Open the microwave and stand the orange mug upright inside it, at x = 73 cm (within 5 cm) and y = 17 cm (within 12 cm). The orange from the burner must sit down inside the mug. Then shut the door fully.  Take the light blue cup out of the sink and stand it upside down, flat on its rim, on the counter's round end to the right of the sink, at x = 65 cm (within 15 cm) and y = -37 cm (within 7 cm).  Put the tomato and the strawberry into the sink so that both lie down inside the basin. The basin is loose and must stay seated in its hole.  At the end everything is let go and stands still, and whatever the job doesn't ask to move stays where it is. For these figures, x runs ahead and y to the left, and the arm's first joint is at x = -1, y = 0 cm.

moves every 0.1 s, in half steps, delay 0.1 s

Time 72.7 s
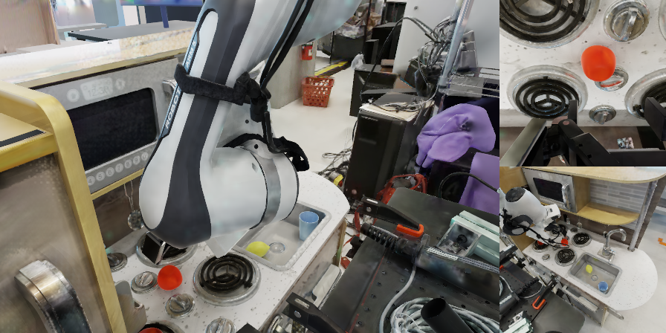C529 R461608369461590519451498413067e539465332

R512524502506496500500
R512522502507496498500
R515522500505496497500
R514522502505496497500
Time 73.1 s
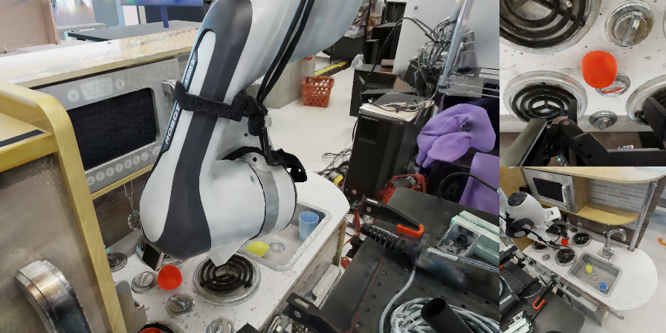C529 R461611369461590520451498413067e538468333

R514516502505496497500
R516510503505496497500
R516506501505496497500
R516502501505496497500
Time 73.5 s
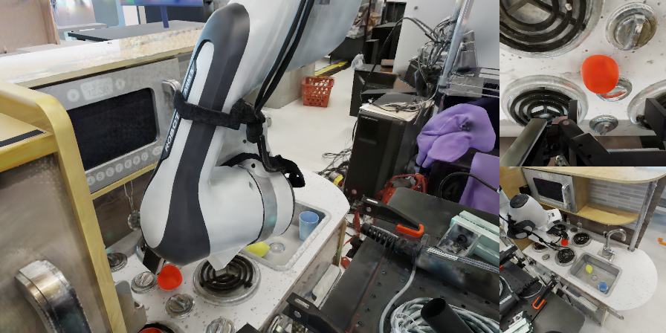C529 R461613369461590519451498413067e537470333

R517502499505496497500
R517502499505496497500
R517502499505496497500
R516502496
R514500496
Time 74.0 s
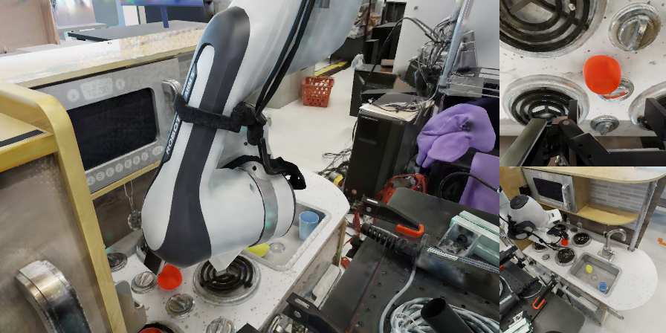C529 R461614370461590520452499412067e537470333

R511498497
R507496498
R502494499
R500494500
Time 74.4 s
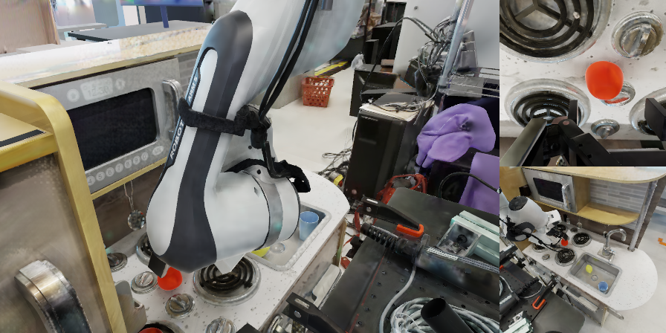C529 R463614369462590521453500412067e537470333

R500494500
R500494500
R500494500
R501496498
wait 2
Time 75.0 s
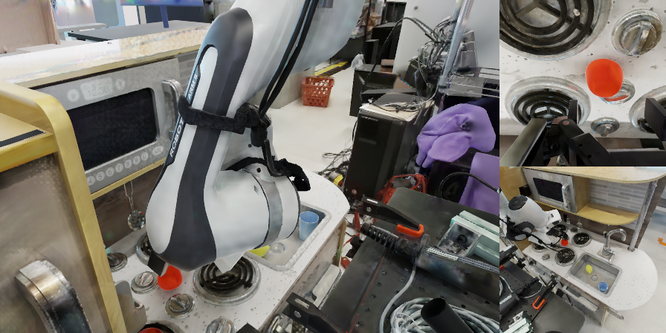C529 R462614369461590521453500412067e537470333

hold
hold
hold
hold
hold
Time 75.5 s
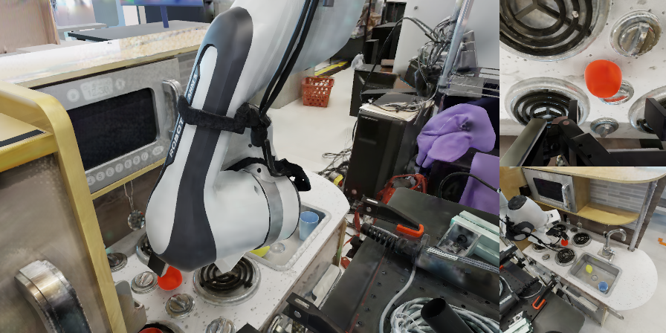C529 R463614369462590521453500412067e537469333

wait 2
R497512503
R492524506
R486550511
R477576514
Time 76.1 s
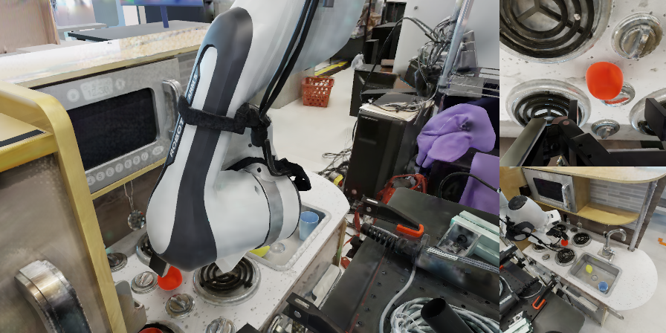C529 R463614369462590521453500412067e537470333

R473586515
R470590516
R470574516
R471558514
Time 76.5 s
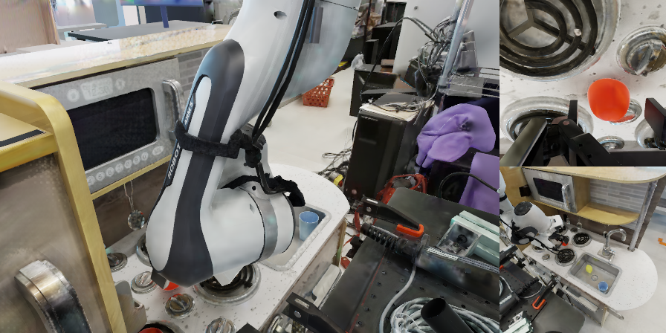C529 R463623370464591520452500412067e535476334

R473538513503498505500
R478526512503498505500
R480520511503498505460
R483518509503498505460
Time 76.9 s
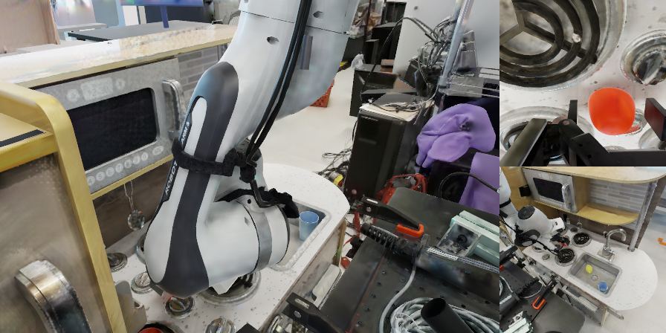C529 R461627370463591520452500412065e534481334

R485518508503498503460
R487518509503498503460
R489518507503500503460
R494518505501500502460
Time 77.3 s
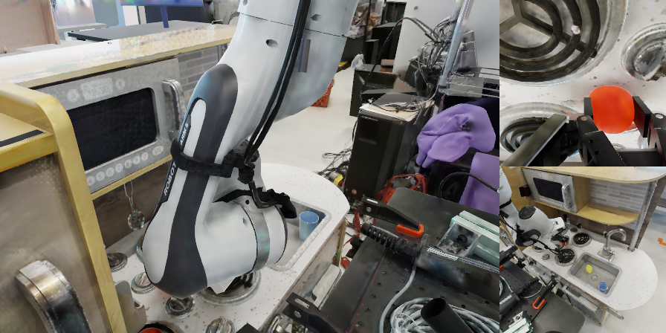C529 R460627371462590520453500412042e534482334

R497518503501500502460
R499518502499502502460
R500518500
R500518500
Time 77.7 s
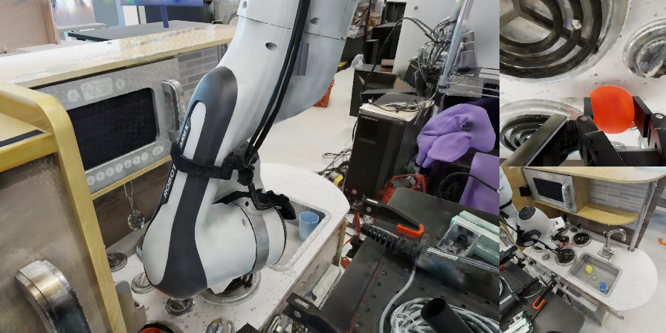C529 R459627371462590521453501412042e534482335

R500518500
R500518500
R508506500
R515496498498500499490
R537480509499494498490
R561462520497488495490
R583454535494482492490
R596448543493476489490
R600444542491472489490
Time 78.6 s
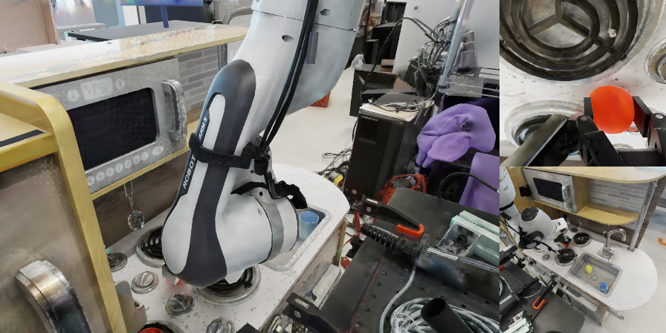C529 R465626376463591520458502409042e537480339

R575450522492478491490
R578460519493480489490
R574464518493478489490
R576466525491476489490
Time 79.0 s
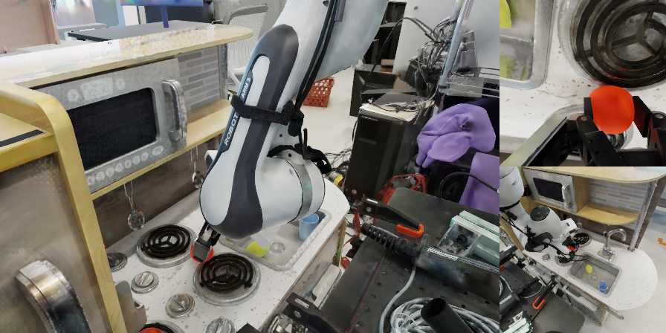C529 R476622385465593515467503405042e547474349

R563468519492482491490
R564470532495484490490
R564472536495484490490
R567474543493482488490
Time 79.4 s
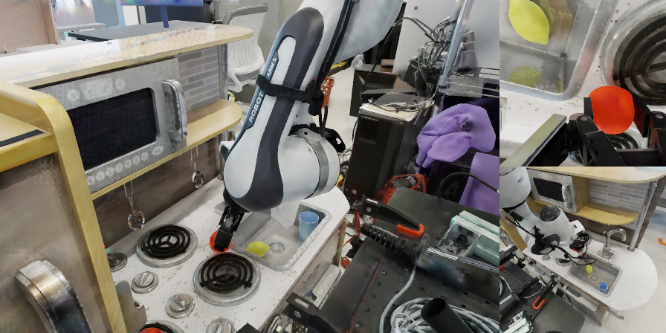C529 R486621392469595509476502403042e554470355

R556476536495486490490
R560476545497486489490
R558480551497486489490
R562482558496484486490
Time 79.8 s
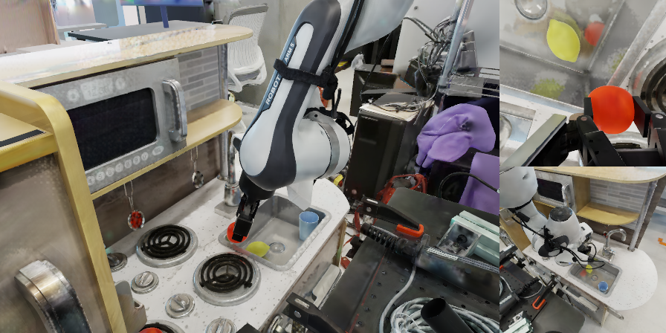C529 R495621399475597506482502402042e560468358

R548482548497486491490
R550482555497486491490
R552486555497486491490
R560488564497484489490
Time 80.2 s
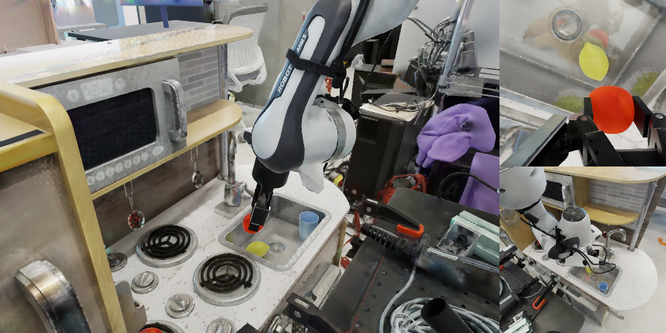C529 R502621407479598504488501401042e563468360

R544486549498488491490
R542504548498490493490
R539522545496490493490e526524526
R532528539497490495490
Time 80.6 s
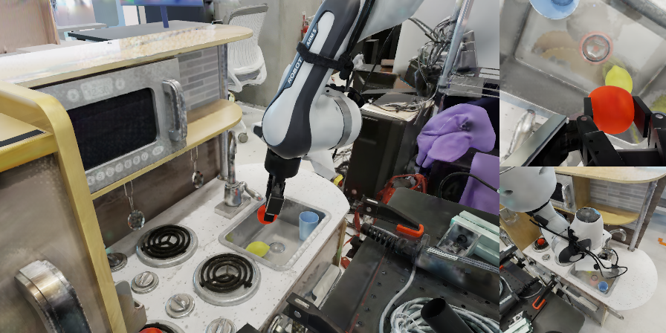C529 R510621415484599502493501400042e566469363

R527552535497492497490
R521568529
R512568522
R503566518
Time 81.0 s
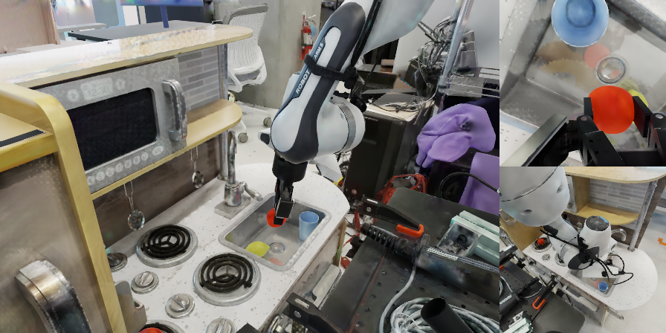C529 R515628419487599501496500400042e568474366

R497558516
R495548515
R494534515
R494526515
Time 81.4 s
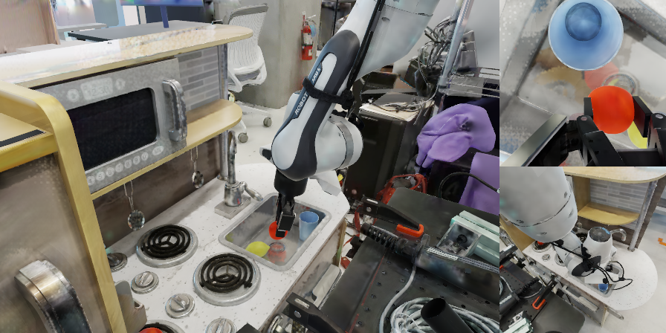C529 R517637420488599499496499400042e568482368

R494522513
R494518513
R495516511
R495514511
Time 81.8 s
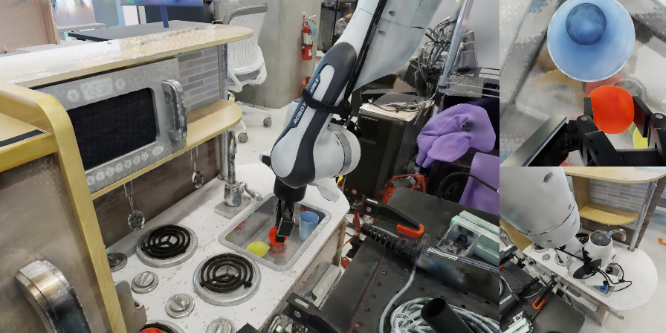C529 R517642420488599499496499400042e568486369

R495516509
R496522507
R496522505
R496522505
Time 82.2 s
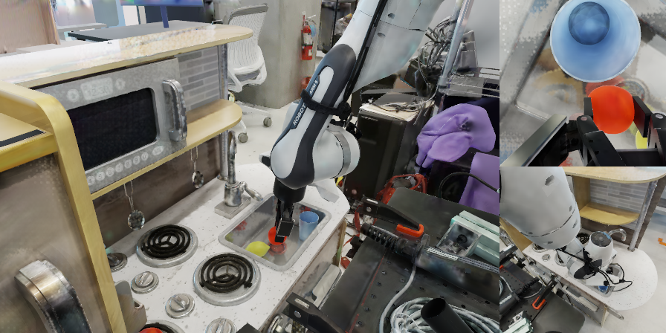C529 R516642421488599499496499400042e568487369

R496522505503500503519
R496522505501500502519
R497522503501500502519
R496518505503500503512
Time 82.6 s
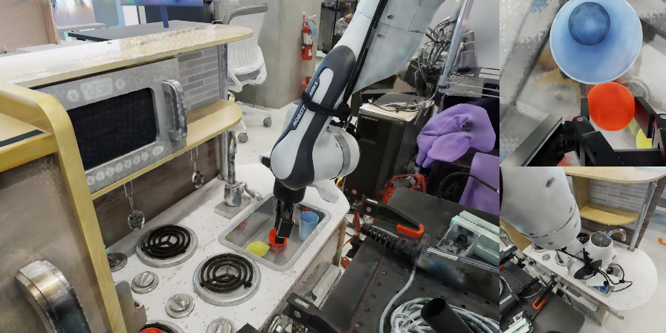C529 R516643421488599499496499400052e568488369

R494506507
R496494507
R496486505
R499486502
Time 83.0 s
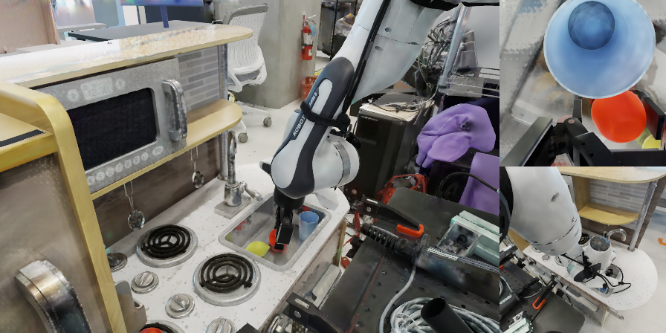C529 R516646421486599501496500400059e567491370

R501488498
R502490494
R502490494
R502492492
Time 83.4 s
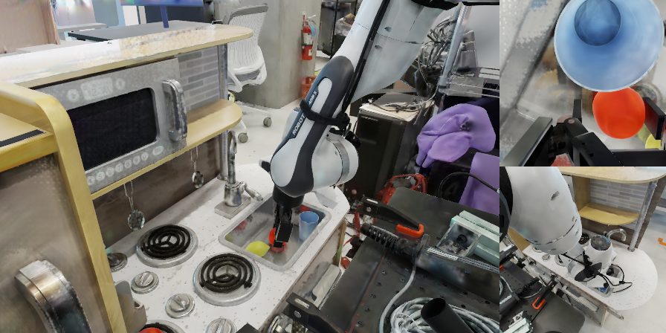C529 R515645422486599502496501400059e567491369

R503494490
R505496489
R505496491
R502498494
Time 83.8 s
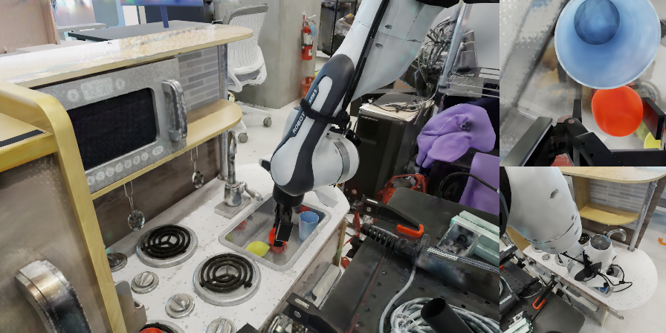C529 R516645422486599501496501400059e567491369

R501498496
hold
hold
hold
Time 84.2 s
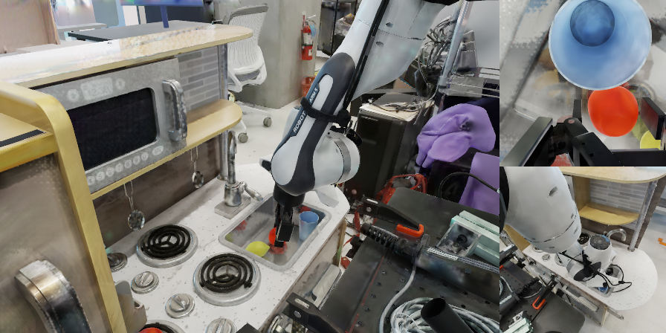C529 R516644421486599501497500400059e568490369

hold
R501486502498496499500
R502470501498494499500
R519450506498488499505
R538436507498482499505
R550446509498484499505
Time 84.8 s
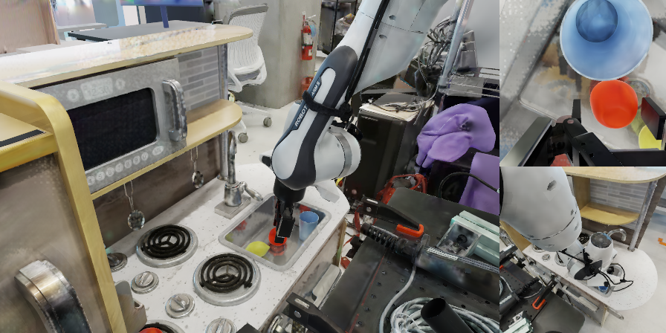C529 R516641422486599501500501400063e569487370

R553464505498486499500
R546482501498490499500
R532494497498490499500
R522498496498492499500
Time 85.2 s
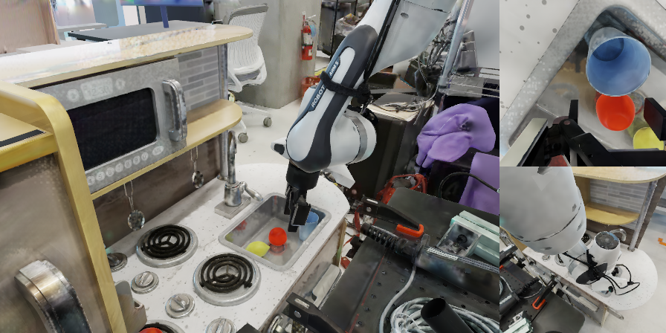C529 R524635424486599500507500400065e576481371

R511500497
R510500501
R511500503499496498500
R515500505501494498500
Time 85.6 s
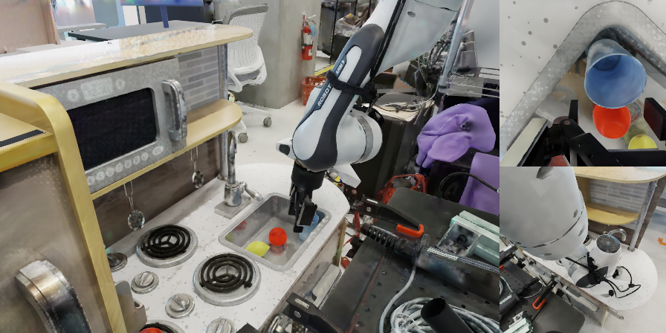C529 R526635424486599499508500400065e577480372

R517500505
R513500504
R509500505
R503500503
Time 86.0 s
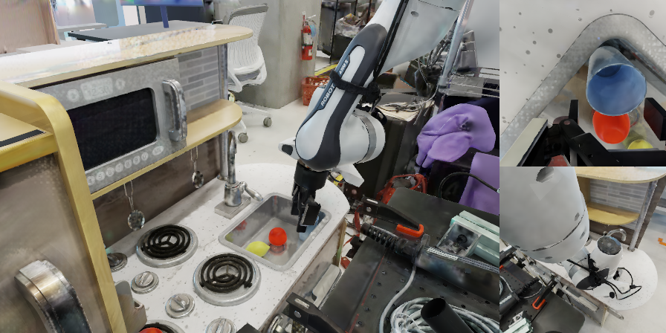C529 R528635424486599499510500401065e578480372

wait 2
R507498504
R513498504
R521500506498500499493
R527500506498500499493
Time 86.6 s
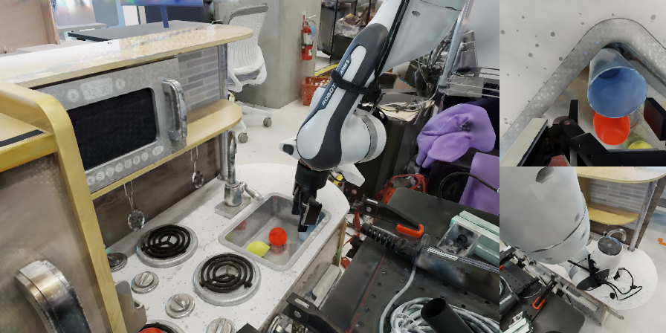C529 R529635425486599499511500401065e579480372

R526500504498500499490
R522500502500500500494
R511498499
R504498499
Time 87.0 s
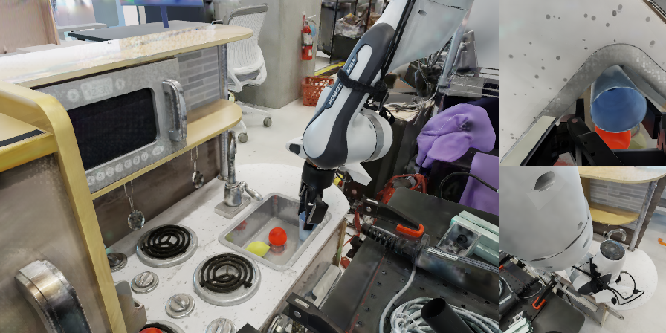C529 R533635425487599498511500401055e581480373

R498498499500500500460
R498498501500500500460
R498500501500500500460
R500500500500500500460
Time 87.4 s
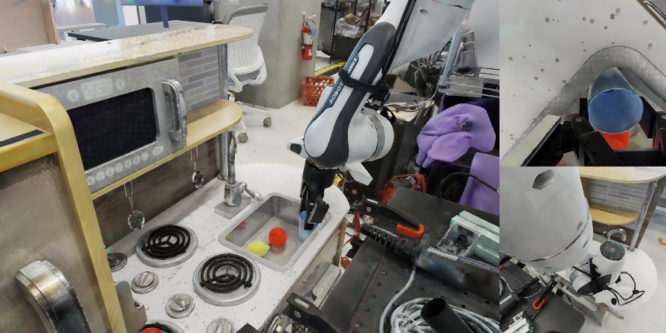C529 R533635425487599498511500401049e581480373

R500500500500500500460
R500500500500500500460
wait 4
R496494501
R494486500
R490464499501498496490
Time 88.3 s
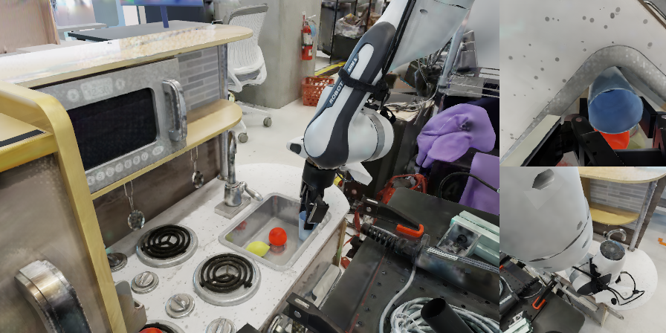C529 R533635425487599499511500401049e581478373

R488446498504496493490
R490436497510490482490
R495432494515486471490
R502434494520482462490
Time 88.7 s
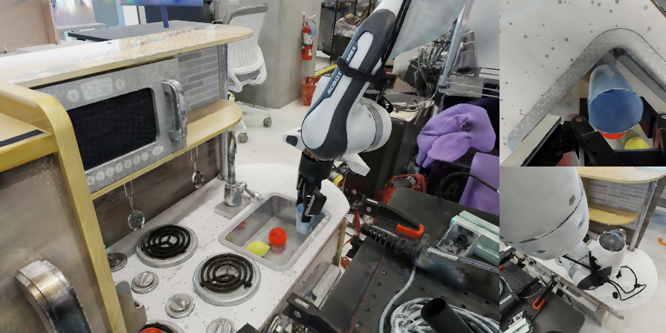C529 R531628426491600501516503401049e576473369

R502436494523482457490
R502438499523482457490
R505440504525482457490
R512452516525480457490
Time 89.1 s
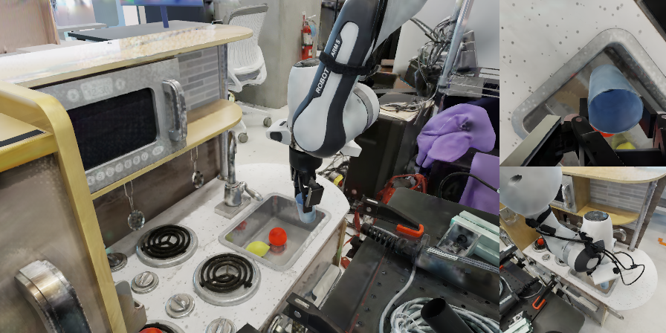C529 R531620425509599511528508404049e563467360

R519462529527480458490
R523476540527480458490
R526484547529480459490
R523494555529478459490
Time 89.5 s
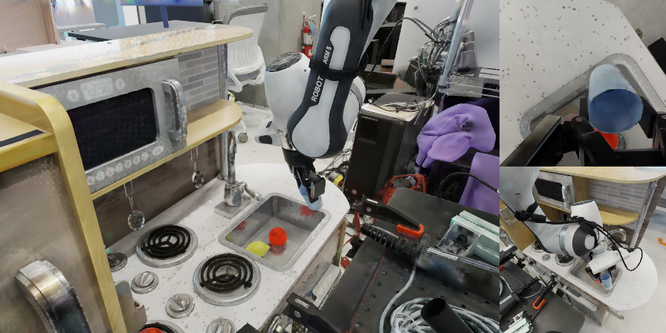C529 R535614427527593524541511410049e551465349

R520500560529476459490
R509504567531476459490
R500506571531474459490
R484514575533474460490
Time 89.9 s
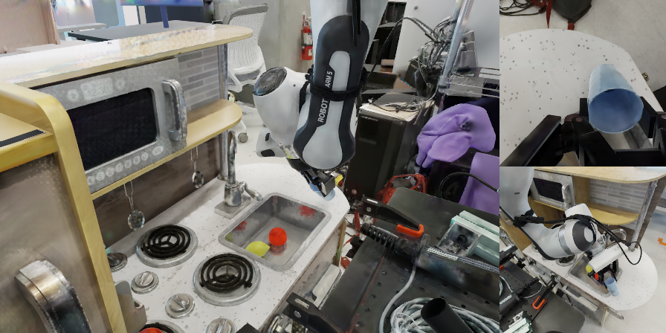C529 R542613433544581539555510417049e541471341

R471520575533472460490
R461524576533472458490
R454528576535470458490
R450528577535468460490
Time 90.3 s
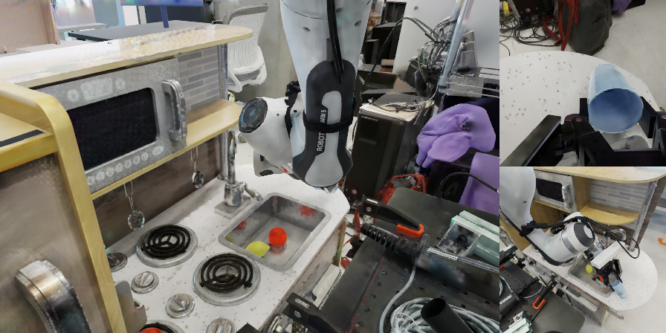C529 R544615439554568551565506424049e535482336

R447530574535468460490
R449522560527474473490
R447524553524476476490
R448524547522478482490
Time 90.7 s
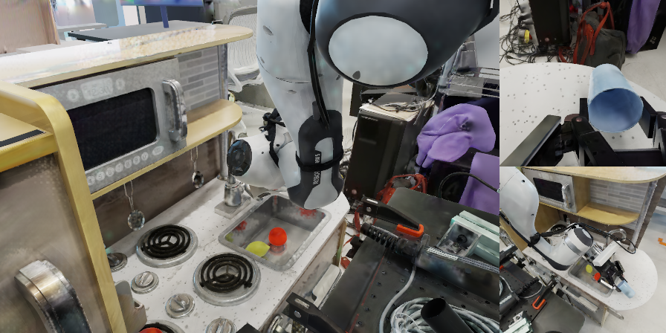C529 R543618446558551563573500432049e530497332

R450520541519480485490
R453522532517484491490e506562502
R453524524514488496490e507548506
R453526517511490499490
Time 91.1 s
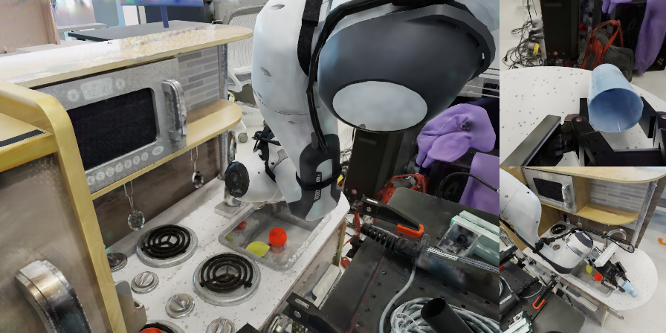C529 R542620450559541570577497437049e530505331

R457530512508492502490
R459532511505494504490
R462534508505494506490
R462530508505496506490e513522519
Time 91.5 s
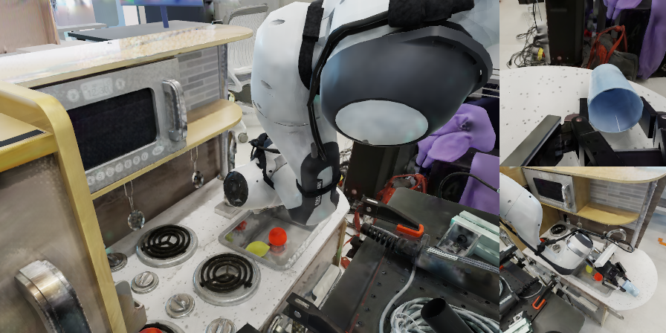C529 R541622451558539572579497438049e531508332

R463524506505496506490e511516518
R461520505505496506490
R461516505502496507490
R461514503502496507490
